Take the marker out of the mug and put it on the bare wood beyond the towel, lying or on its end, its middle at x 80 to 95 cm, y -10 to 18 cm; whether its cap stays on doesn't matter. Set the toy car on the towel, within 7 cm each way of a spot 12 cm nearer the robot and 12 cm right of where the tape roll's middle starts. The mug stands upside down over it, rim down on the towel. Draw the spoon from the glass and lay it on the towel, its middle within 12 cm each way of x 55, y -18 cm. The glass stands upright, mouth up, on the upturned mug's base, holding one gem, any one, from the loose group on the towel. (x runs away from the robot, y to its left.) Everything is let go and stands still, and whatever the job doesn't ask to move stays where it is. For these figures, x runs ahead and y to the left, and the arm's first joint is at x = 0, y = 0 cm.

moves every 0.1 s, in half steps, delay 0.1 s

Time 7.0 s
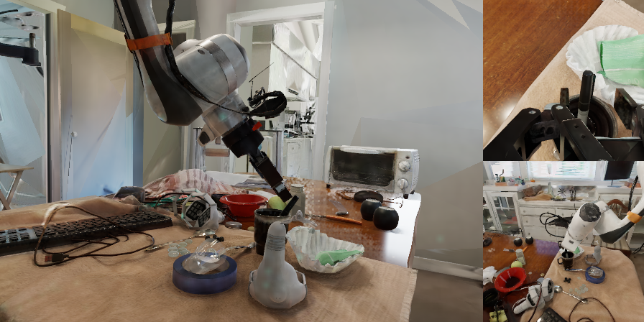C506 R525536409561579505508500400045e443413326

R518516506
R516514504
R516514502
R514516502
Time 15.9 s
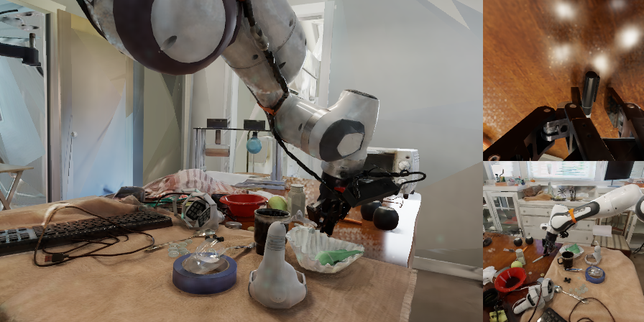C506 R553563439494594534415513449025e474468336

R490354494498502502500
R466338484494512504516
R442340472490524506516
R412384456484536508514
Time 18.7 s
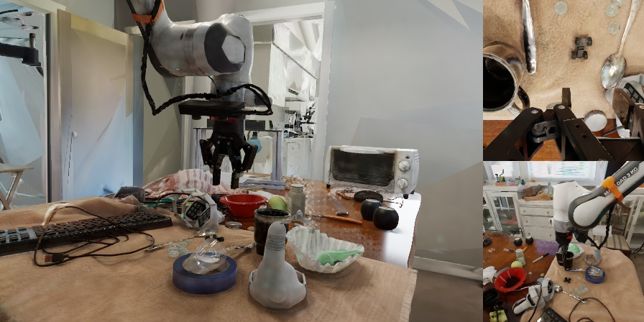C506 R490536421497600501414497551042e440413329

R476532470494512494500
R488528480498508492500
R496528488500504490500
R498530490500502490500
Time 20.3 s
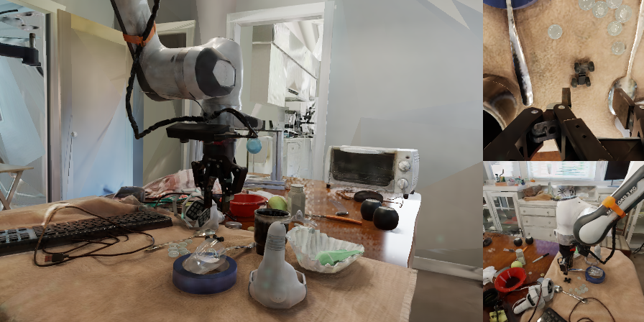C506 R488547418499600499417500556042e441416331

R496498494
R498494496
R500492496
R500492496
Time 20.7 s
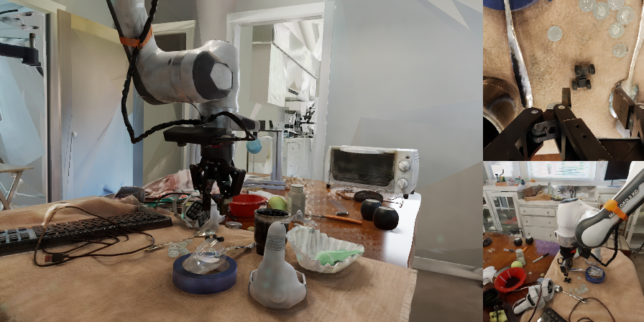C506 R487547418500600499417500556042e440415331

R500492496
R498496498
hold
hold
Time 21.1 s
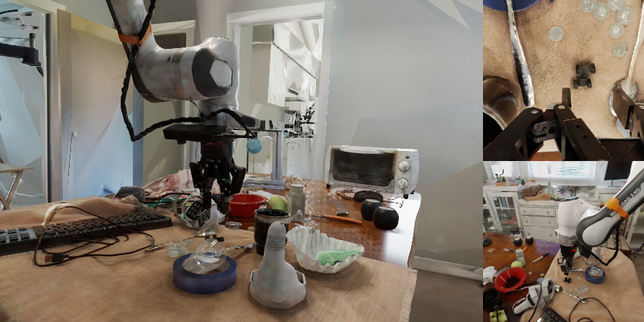C506 R487546417501600500417501556042e440415331

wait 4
R502528502500506502500
R502552504500508502500
R502554504500508502500
R504566508500506500500
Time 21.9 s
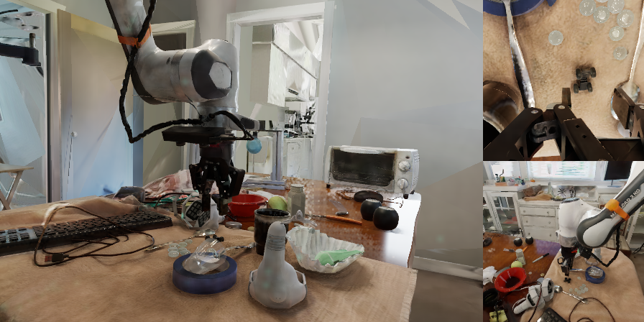C506 R487549416500600499419501558042e441416332

R506564512
R506560512500504500500
R508554514
R510546514
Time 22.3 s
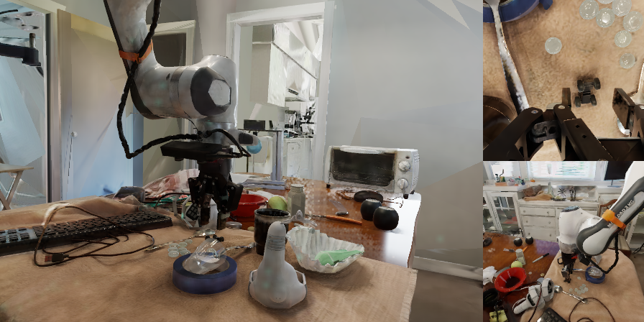C506 R486557416499600498420500560042e442419334

R512534516
R512530518
R512528518
R512530518
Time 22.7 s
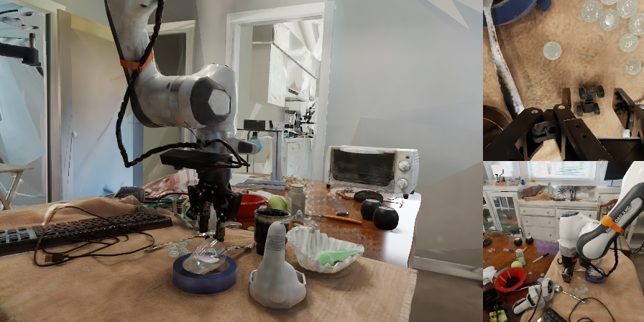C506 R486560416499600498420500560042e443420336

R512532518
R512532518
R514526518
R514520516
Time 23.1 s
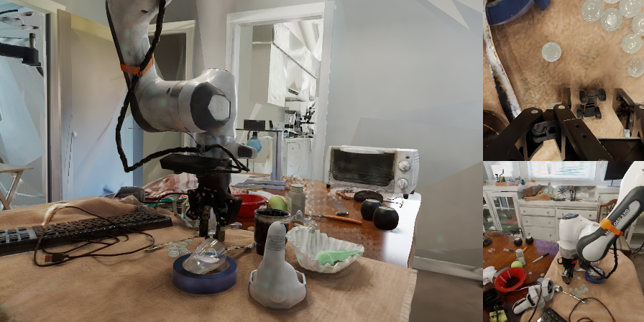C506 R486562416499600498420500560042e444421336

R514516516
R512514516
R512514516502502498460
R510514516502502498460
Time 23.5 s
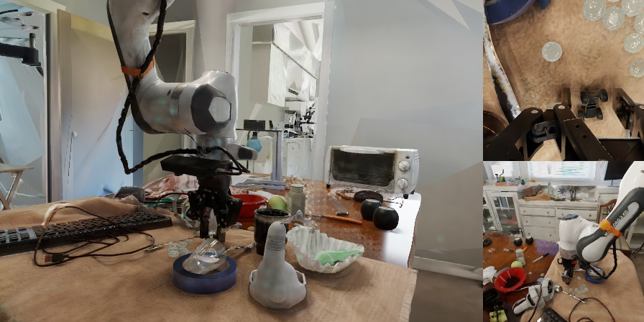C506 R486563416499600499420500560039e444422337

R510514514502502498461
R506512510500500500471
R504512506500500500474
R502510502500500500474
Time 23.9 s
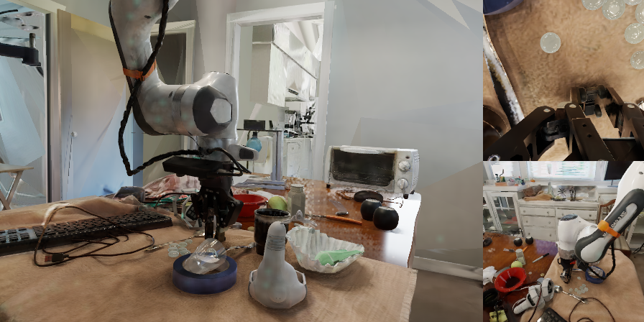C506 R487563418500600499420500560026e445423338

R500510500500500500474
R500510498
R500510498
R500510498
R500510498
R500510498
R500510498
R500510498
R500510498
R500510498
R500510498
R500510498
R500510498
R500478494500506500490
R500446490500510500490
R498402478500518500490
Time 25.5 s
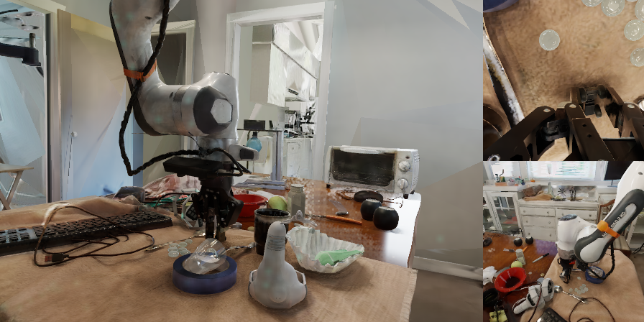C506 R488563418500600500421501562026e444422337

R492360464498524502490
R482348424498536504490
R474378422498528504490
R464394392498534506490
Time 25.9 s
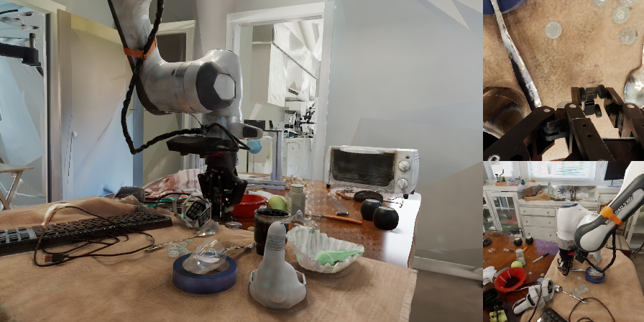C506 R491547417502600501430501572026e440416331

R459432378496536506490
R457454366496540508490
R457466364498540506490
R457472366500540506490
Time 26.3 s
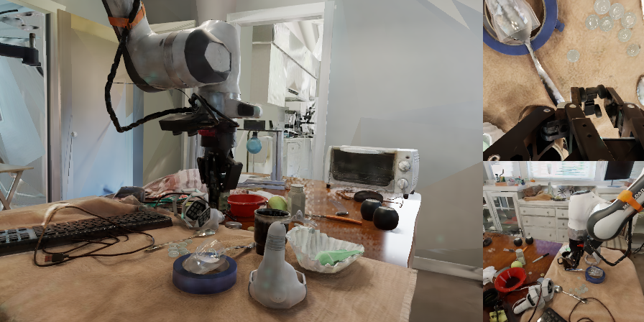C506 R489541403502600499444502583026e435408322

R459474372502540504490
R461476376504538504490
R461476376504538502490
R463478378504540502490
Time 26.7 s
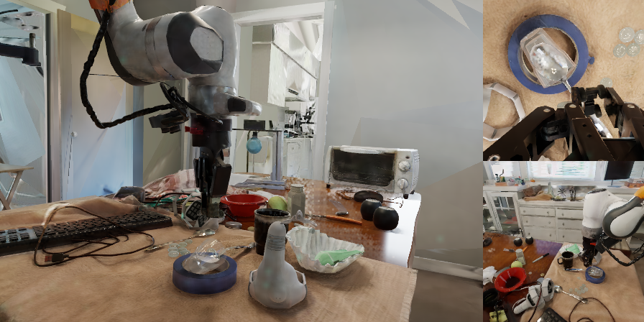C506 R486541387500600497461503592026e430403314

R463478378504540502490
R463478380506540502490
R463480380506540502490
R463480382506538500490
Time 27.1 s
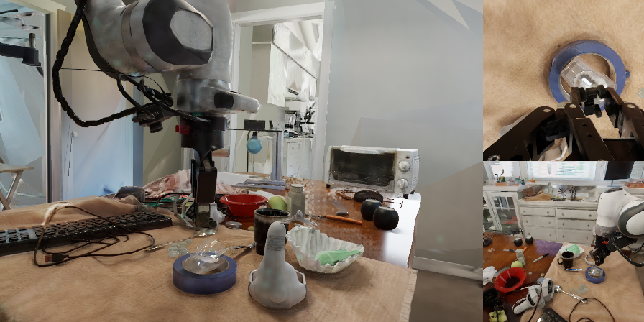C506 R484541372500600497479503598026e425399306

R463490384506540500490
R463498388506540500490
R464504392504538500490
R468526408504536500490
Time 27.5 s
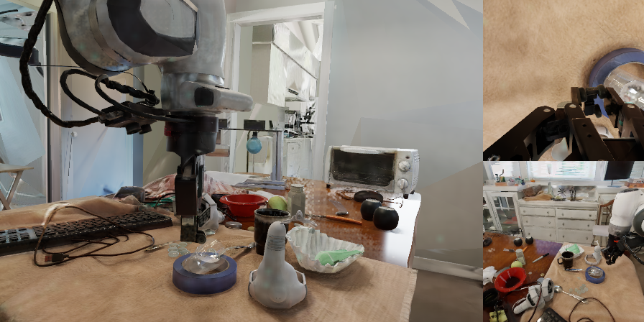C506 R482542357499600498498502600026e421397299

R472546422504532498490
R476560434504530498490
R480552450502522500490
R486554464500514500490
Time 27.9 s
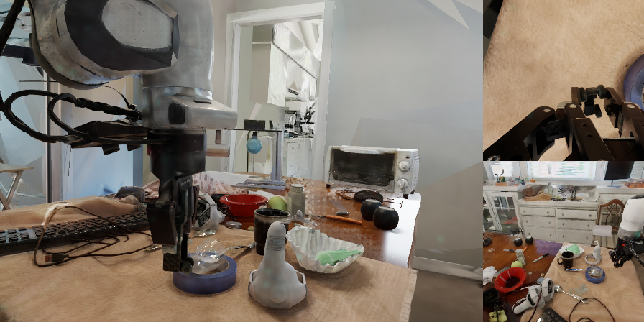C506 R479549348500600500513500599026e422397298

R490550476500510500490
R492550482500508500490
R492546482
R494540482
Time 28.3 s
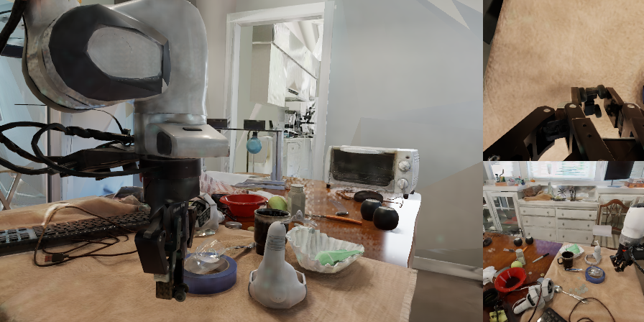C506 R479556347500600500517500598026e427399303

R496528484
R496522486
R498516488
R498516490
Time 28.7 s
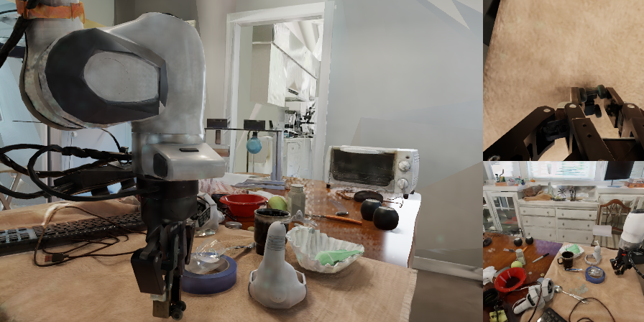C506 R478561346500600500518500598026e431401306

R500516490
R500516490
R500512490
R500506490
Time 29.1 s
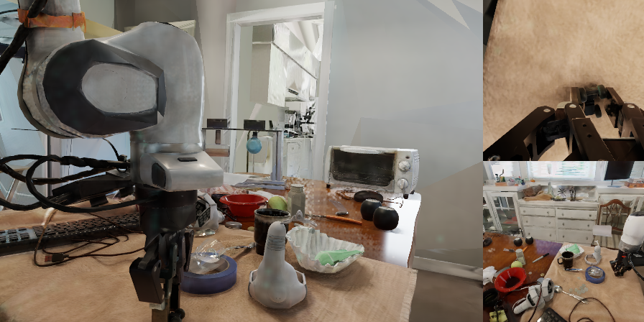C506 R478563346500600500518500598026e433402308

R502502492
R500500492
R500498492500502502522
R500498490500502502522
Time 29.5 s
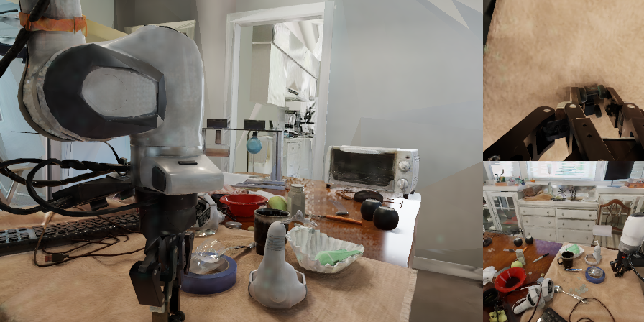C506 R478564346500600500518500598026e434402308

R500498492500502502522
R498498494500500502515
R494498498500498502505
R494498500
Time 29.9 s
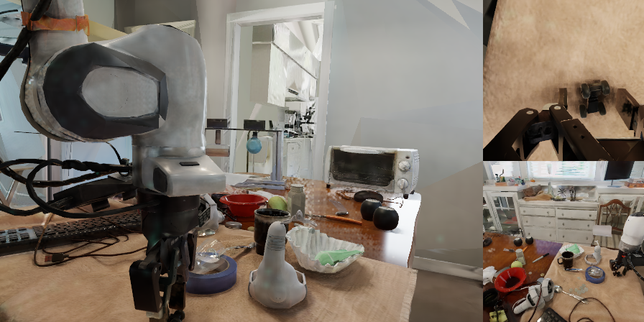C506 R479564345500600500520500598048e434402308

R494498500
R496498498
R496498496
R496498496
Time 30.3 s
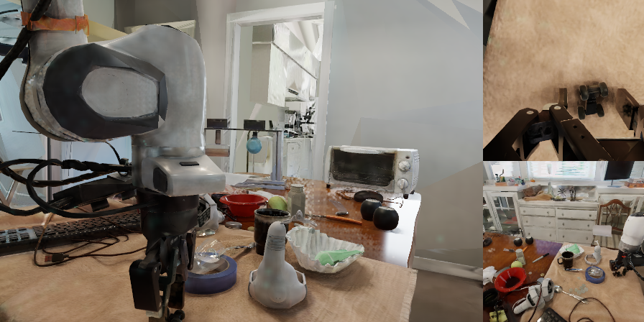C506 R478564345500600500518500598048e434402308

R496498496
R496498498
hold
hold
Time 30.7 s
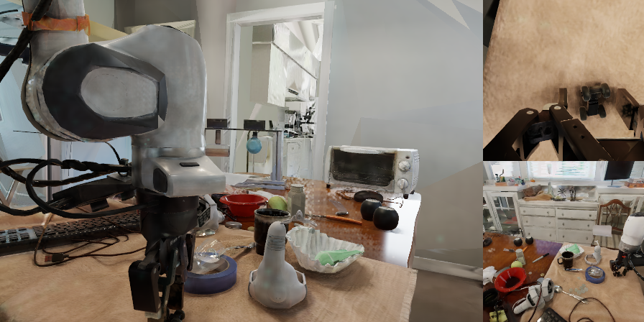C506 R478564345499600500518500598048e434402308

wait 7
R500466500
R500434500
R500390502504504506500
R500354502510506512500
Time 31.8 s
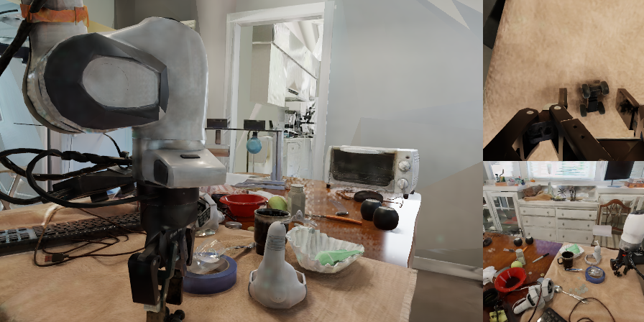C506 R478558344497600499519502598048e428400303

R510338514516506522500
R526336526520506526500
R550374542518506526537
R568416552514506522537
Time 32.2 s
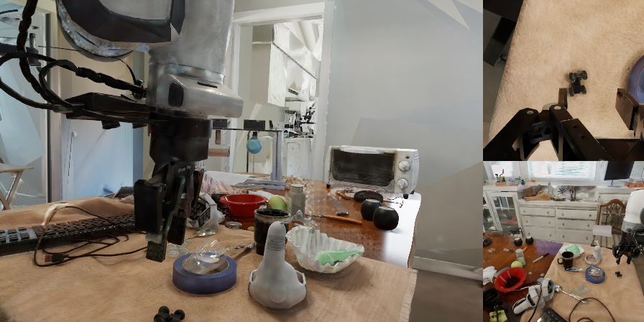C506 R478535347485599508523496597050e415396291

R580456560508504522534
R568490548502504516524
R576510552500502516515
R584520556498504516506
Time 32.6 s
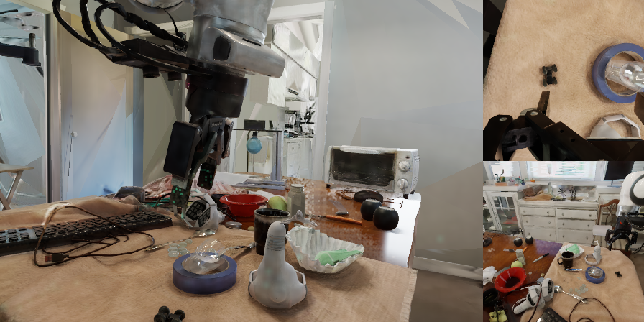C506 R485526355477596514525492597084e417396292

R594520564498504518500
R584522552498502514500
R588524554498502514500
R592524556498504516500
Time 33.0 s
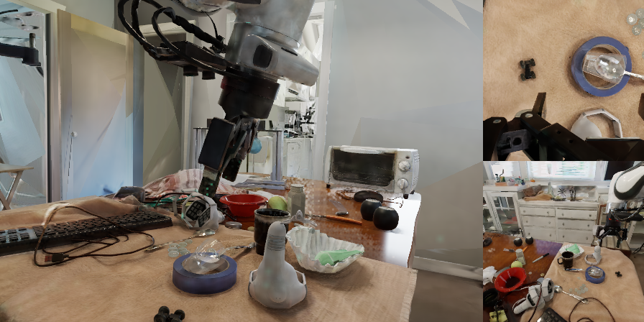C506 R493525363471594515526493596084e427399299

R598522562498504516500
R588524548498504514500
R590526550498504514500
R592528554498504514500
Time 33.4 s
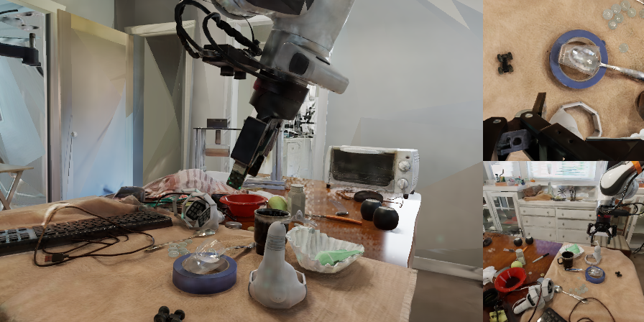C506 R502524371464592517528493596084e436403307

R598526560498504516500
R586528550498504512500
R588532552498504514500
R590534556498504514500
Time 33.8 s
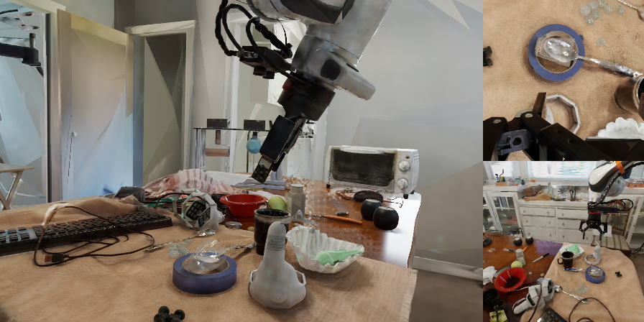C506 R511522379459589520529493595084e445408313

R596532562498504516500
R584536550496504512500
R584540554494506514500
R584544560494508516500
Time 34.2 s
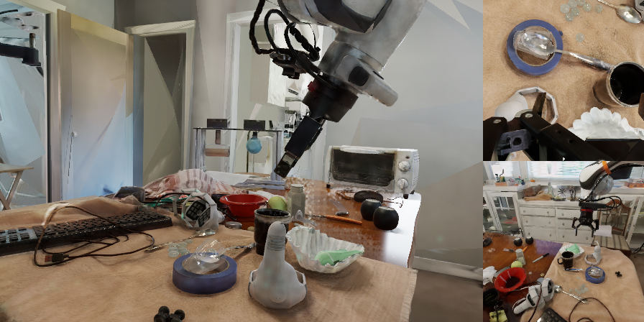C506 R519521387453586521529492595084e454417318

R590544570494510518500
R580548556494508514500
R562570556494508514500
R544586554492508514500
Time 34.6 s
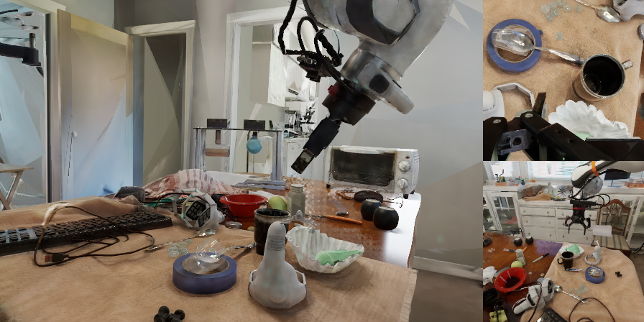C506 R527520395448582523530493595084e463428323

R532594554492508514500
R526592548490508512500
R524580534490508510500
R516572520490508506500
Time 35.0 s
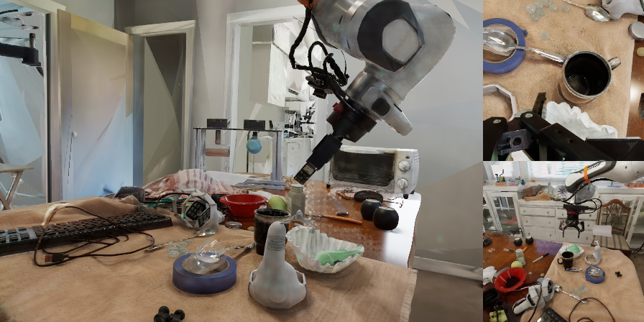C506 R528527403443579523531495595084e468437327

R512566512490508504500
R506564506490508504500
R502562504490508504500
R502562504490506504500
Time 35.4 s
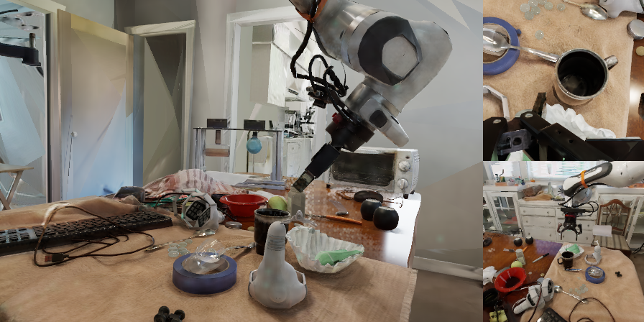C506 R528530405442578523531496595084e470441328

R502564504490506502500
R500564504490508502500
R502564502490508502500
R504560500490508500500
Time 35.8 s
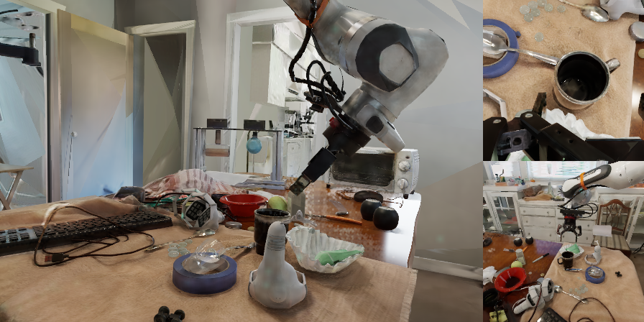C506 R526532405441577523531496595084e470442329

R508556500490508500500
R508554500490508498500
R510552500490508498500
R510552500490508498500
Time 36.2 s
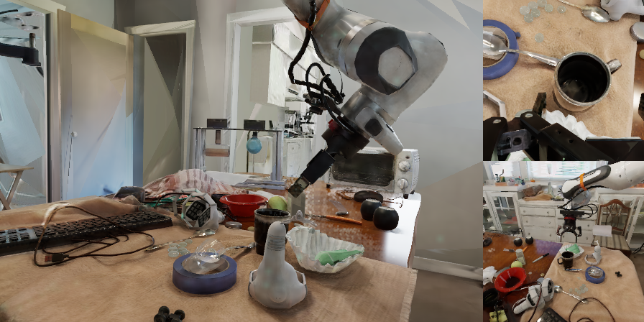C506 R526533405440577522531497595084e471443329

R510548500492506498500
R510538498494504498500
R510520498
R510504498
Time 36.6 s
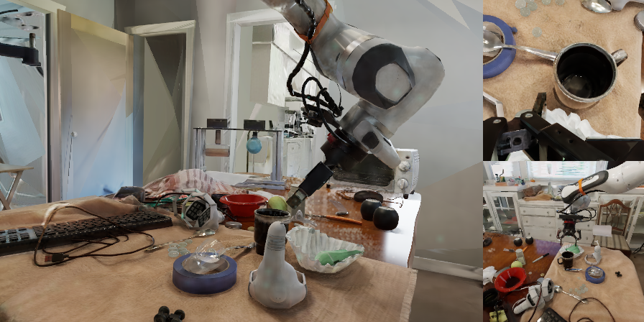C506 R526540406441577522534500594084e471446330

R508494498
R504492498
R500494496
R496498494
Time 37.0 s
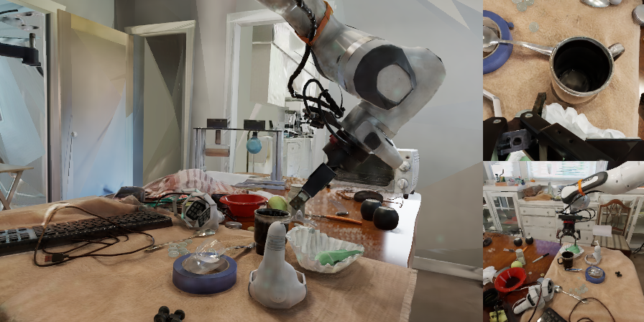C506 R528539406442578522535499594084e472446330

R494500494
R494500494
R494500496
R494498496
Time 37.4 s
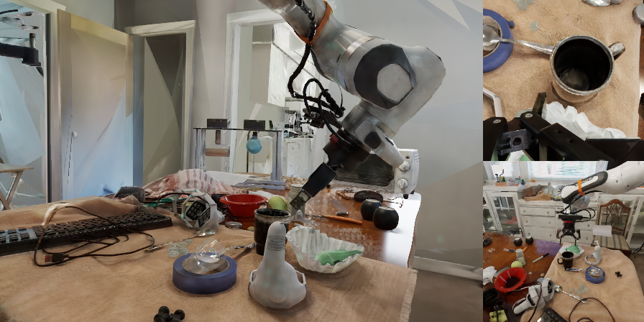C506 R528539406442579521534500594084e472446330

R494498496
R494498496
R494498496
R496498496
R496498498
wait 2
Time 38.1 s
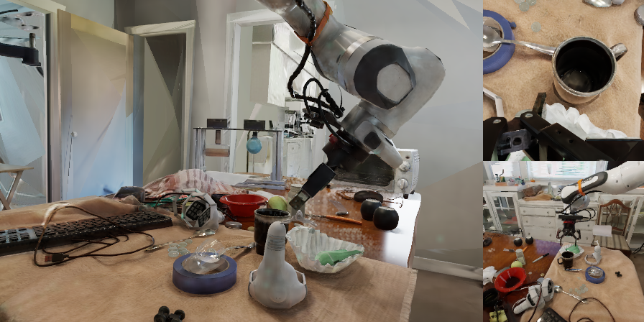C506 R527539405441578521534500594084e471446330

hold
R482522504
R466542508
R464544510
R464548516
R468542520504500496500
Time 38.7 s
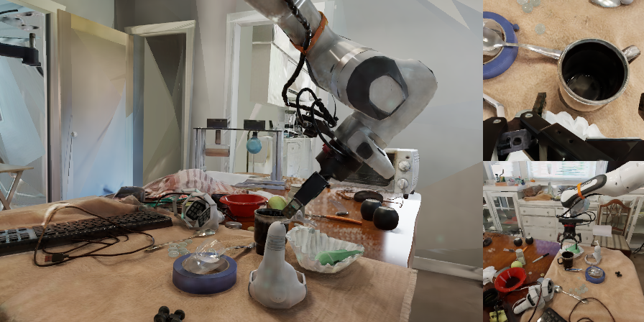C506 R522545405440577519534503594084e471446331

R472536520506502494500
R478530518506502494500
R482522516506502494500
R490512514506502496500
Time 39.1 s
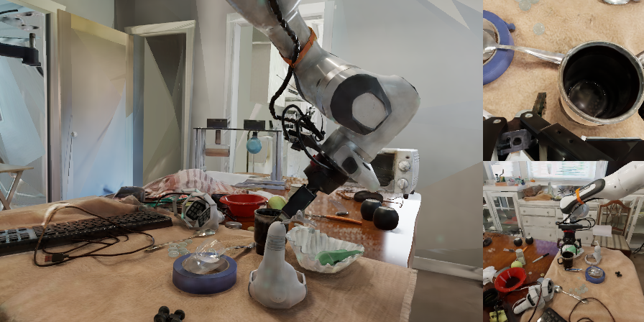C506 R518551407440578518533504594084e470446332

R492508514508502496500
R494508514508502496500
R492512514508502496500
R490514516508502496500
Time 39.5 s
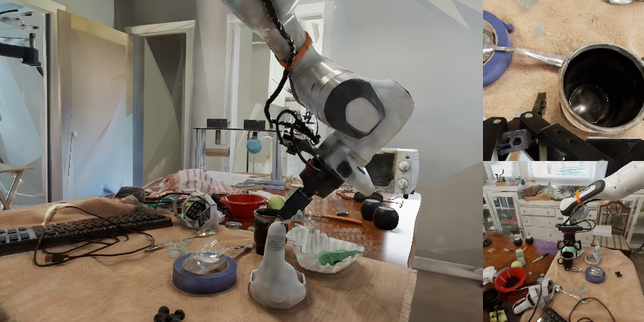C506 R517553407440578518533503594084e469445333

R490516516506502496500
R492512516506502498500
R496506516506502498500
R500504514508504498500
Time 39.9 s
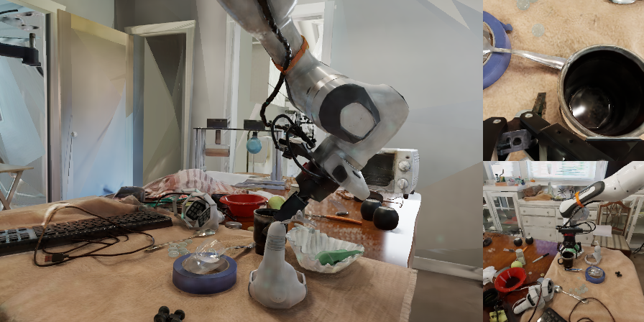C506 R515555407440578518533503594084e469445333

R502502514508504498500
R504502512508504496500
R504500512508502496460
R502498512506502498460
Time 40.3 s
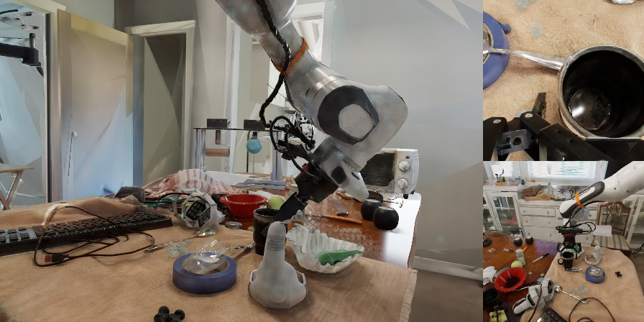C506 R515555408441578519533502594081e469445333

R502496510504502498460
R498498502502500500460
R500498502502500500460
R500498502502500500460
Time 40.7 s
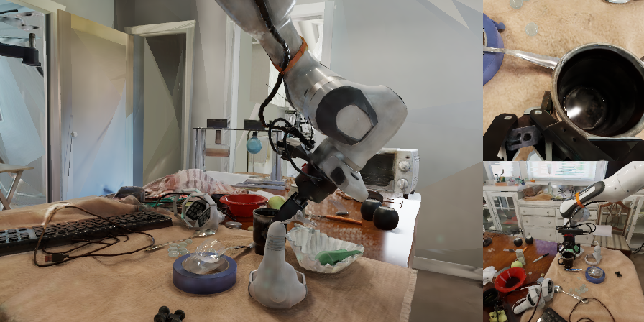C506 R515555409442579521534500594073e468445333

hold
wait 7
R502466500
R502436500
R498392498498500500490
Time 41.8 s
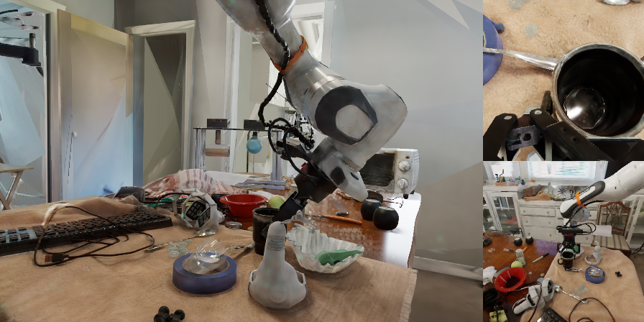C506 R516553409442579522534499594073e468442332

R492358494496500500490
R470352478488500490490
R454360462480500478490
R432406446472500466490
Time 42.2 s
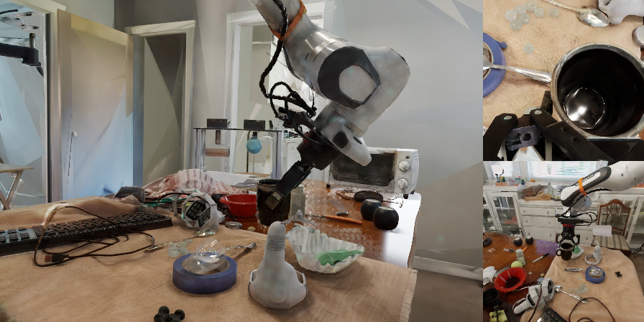C506 R516534410446581522534497594073e462432330

R422448438468500458490
R416482434466500452490
R418500430466500450490
R424504428468502448490
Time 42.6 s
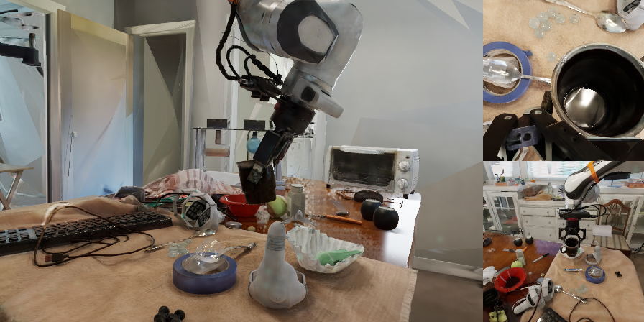C506 R505528404463593509532503595073e448416325

R430500430470502448490
R434494432472502448490
R438488436474502446490
R440486440478502446490
